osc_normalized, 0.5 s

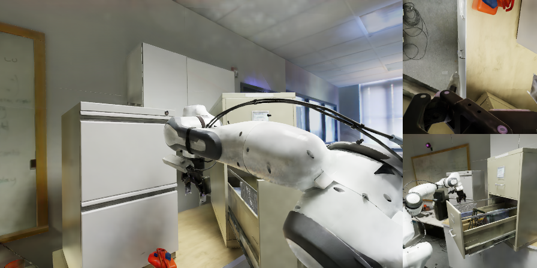R 663 104 325, 17 -10 -98, 98 6 16, 84. Camera 43 514 555, 81 -58 2, -58 -81 -3

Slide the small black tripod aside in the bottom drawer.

[-0.309, -0.448, 0.435, -0.132, -0.011, 0.454, -1.00]
